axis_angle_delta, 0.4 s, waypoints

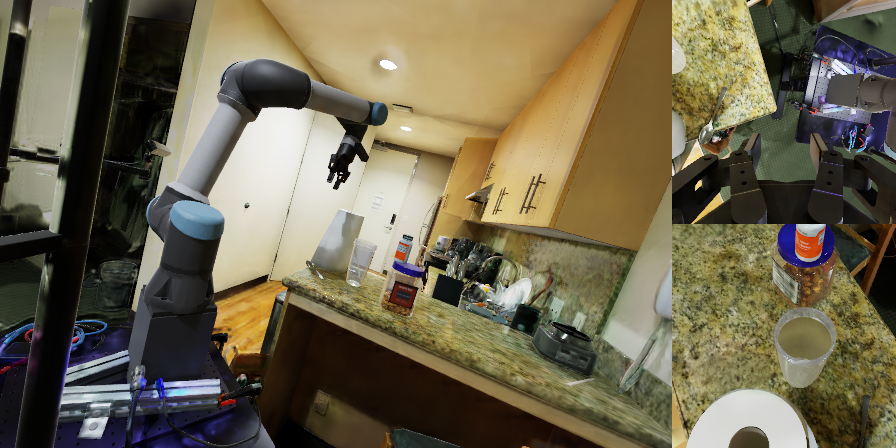R 499 142 390, -31 -17 -94, -92 -20 34, 46. Camera -222 -683 368, 69 71 -12, 71 -64 28

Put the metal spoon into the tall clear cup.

position: 6.0 2.8 -13.0; rotation: -0.95 -0.29 -0.11 20.5; gripper: 4.5
